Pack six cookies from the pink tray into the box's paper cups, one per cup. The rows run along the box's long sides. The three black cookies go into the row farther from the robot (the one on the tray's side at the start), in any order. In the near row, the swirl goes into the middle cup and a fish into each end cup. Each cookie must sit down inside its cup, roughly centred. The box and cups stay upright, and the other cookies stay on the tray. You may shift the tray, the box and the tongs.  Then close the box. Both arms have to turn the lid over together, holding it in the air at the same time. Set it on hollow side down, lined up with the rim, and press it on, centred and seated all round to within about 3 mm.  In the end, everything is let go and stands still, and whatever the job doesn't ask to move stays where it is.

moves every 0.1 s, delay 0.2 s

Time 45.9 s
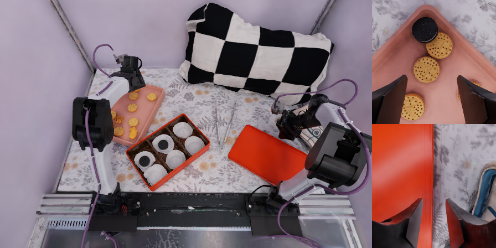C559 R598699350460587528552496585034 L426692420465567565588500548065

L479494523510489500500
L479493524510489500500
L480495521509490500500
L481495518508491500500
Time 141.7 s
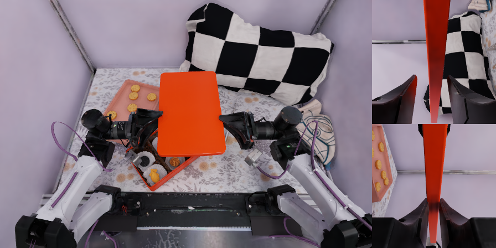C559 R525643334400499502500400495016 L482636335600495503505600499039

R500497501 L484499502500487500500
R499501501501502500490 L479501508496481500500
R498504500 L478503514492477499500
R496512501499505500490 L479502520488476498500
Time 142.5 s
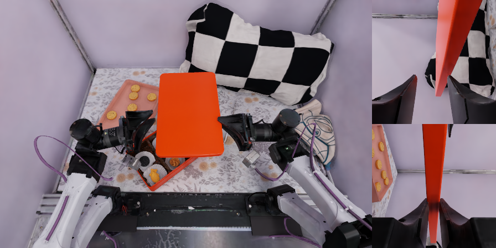C559 R523647333400500504500400496016 L474633337595494530508599493039

R492524507501511499490 L486493520478478491500
R492522507502511500490 L486495519477479490500
R492518507503511500490 L485496518477479490500
R492516507503511500490 L484498517478479490500
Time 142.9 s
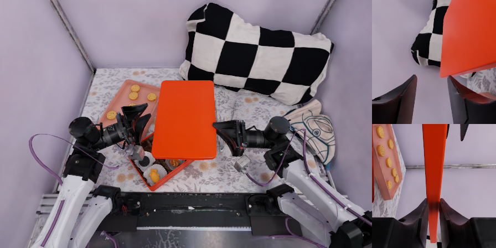C559 R520654332401502510498400501016 L470632344587497549517596476039

R492515508503511500490 L484499517478479489500
R492514508503512500490 L485501516478480489500
R492513508503512500490 L486502516478480489500
R491511507503512500490 L486502515478480489500
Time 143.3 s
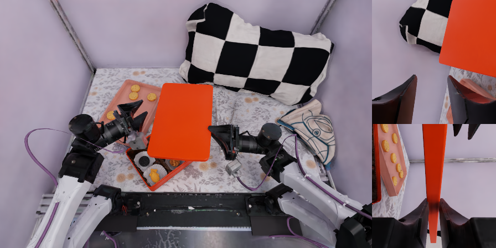C559 R517659333401503516497400502016 L466633348578502563528588462039

R492509507504512501490 L487502513479480488500
R492508507504512501490 L487503512479480488500
R492506506504512501490 L487503511480479488500
R492503506504512502490 L488503511480479488500
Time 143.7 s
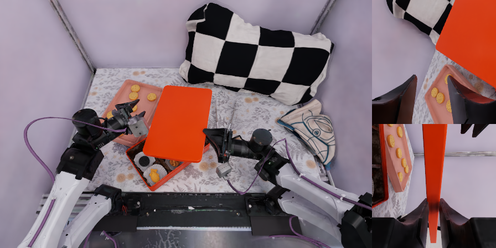C559 R513664333403506524494400503016 L463636352566512574542576450039

R492501506505512502490 L489503511481479488500
R492501505505512503490 L490503510482479488500
R492500505504512503490 L491503510482479488500
R492498503504512504490 L492502509483478488500
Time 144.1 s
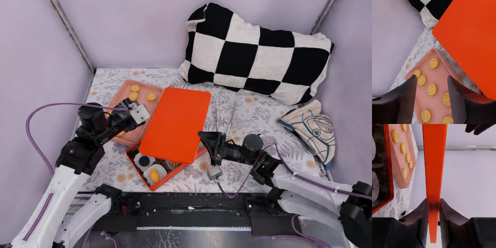C559 R509668333405509531492400504016 L459640355554525581557560444039

R492496503504512504490 L492502508483478488500
R492494503504513505490 L494502508484478489500
R492493503504513505490 L494504508484477489500
R491491502504513506490 L496503507485477489500
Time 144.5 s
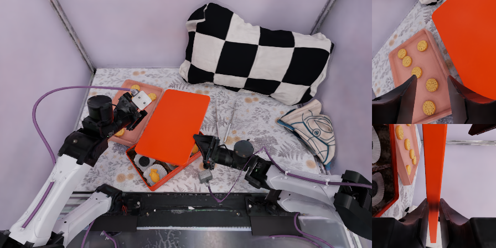C559 R504672331408512538488401505016 L456647358538541583573542445039

R491488502504514507490 L497502507485476489500
R489485501504514508490 L498503507486476489500
R488481502504514509490 L499504507486476490500
R488478502504514511490 L501505507486476490500
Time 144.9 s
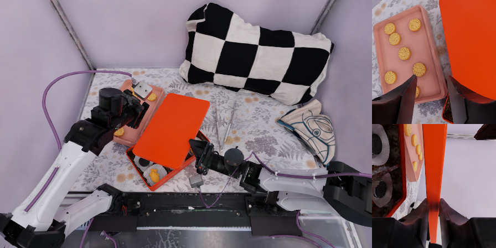C559 R500678329412517545484401506016 L455652359525555580585527455039

R488478501504515511490 L502505507486475490500
R488480499503515511490 L503505507487475491500
R488482497503515511490 L504506506487475491500
R489483497502515511490 L504506505487474492500
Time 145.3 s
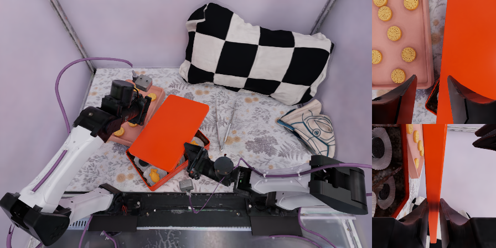C559 R496679327416517552484401506016 L455656359514566574593517468039

R490485497502516511490 L505507505487474492500
R491487496502515510490 L506507505488474493500
R492489495502515510490 L506509504488474493500
R493492495501515510490 L507508503488474493500
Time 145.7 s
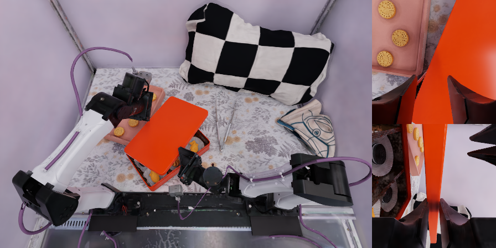C559 R490680324421516560484401506016 L456660360502578563599508487039

R493493494501515510490 L507508503487474494500
R494495494500515510490 L507508502487474494500
R495496494500515509490 L507509501487473495500
R496498495500515509490 L506509499487473495500
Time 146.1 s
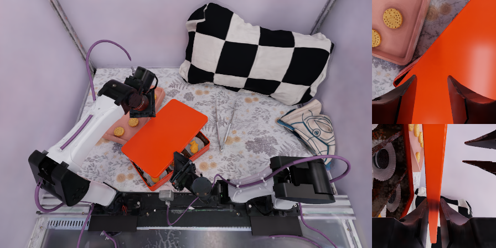C559 R486683320427515567486401506016 L457665360493587549600503509039

R497500496500515508490 L506508498487473495500
R499504497500514508490 L505507498487475495500
R500507498500513507490 L506506497487477495500
R501511499500511507490 L504504497490480496500
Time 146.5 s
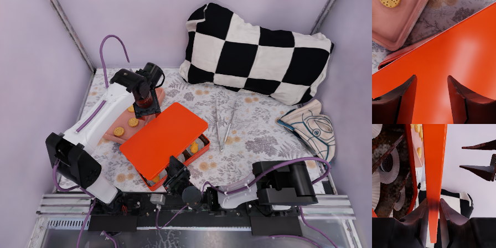C559 R482685317434513574488401507016 L460669359486593534595503531039

R502512499500509507490 L502503498492484497500
R503508500500507507490 L501501498495488498500
R504505500500505507490 L500499499497492498500
R503502500500504508490 L500498501499494498500
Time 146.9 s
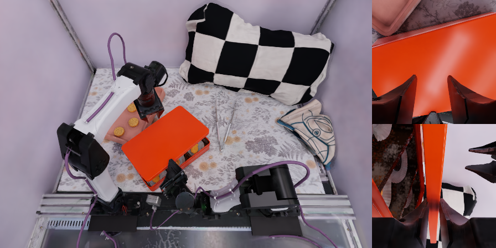C559 R481692317440513579487401507016 L461671358484597520588505547039

R502502499500504507490 L499498503500496499500
R503503499500504506490 L499498504501496499500
R503503499500503506490 L499498504501497499500
R502502499500503506490 L500499504
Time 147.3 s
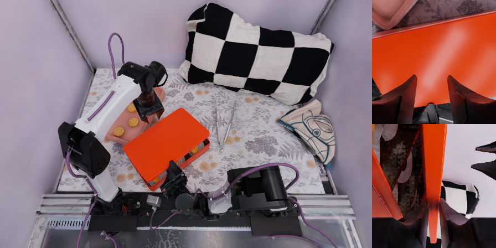C559 R481695317441512580489401507016 L461671357485597518587505549039

R502502499500503506490 L500499503
R503501499500503505490
R503499499500503505490
R503498499500503505490
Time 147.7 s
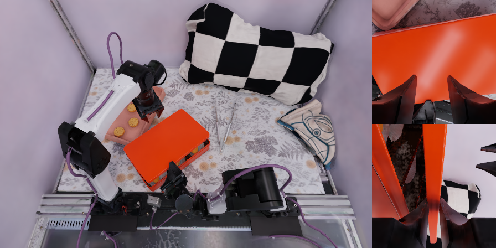C559 R481697317441512580490401507016 L461670358485597519586503551039

R503498499500503505490
R503497499500503504490
R503497499500503504490
R504496499500503504490
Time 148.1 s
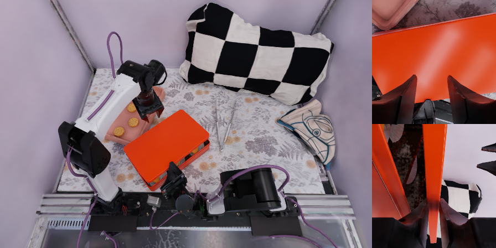C559 R481698317441511580491401507016 L461670358485597519586503551039

R503496499500502504490
R503497500500502503490
R502498500
R502500500
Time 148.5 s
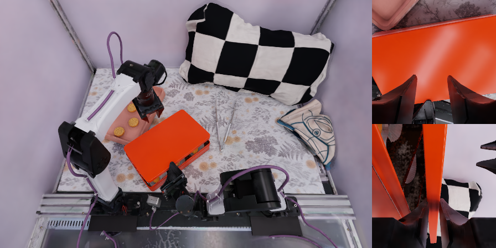C559 R481697317442510581493400507016 L461670358485597519586504551039

hold
hold
hold
hold
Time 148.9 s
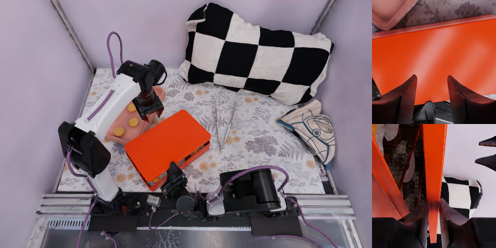C559 R482697317443509581495400507016 L461670358485597519586504551039

R500501498
R500502497
R499502494
R499503493
R499502492
R499502493
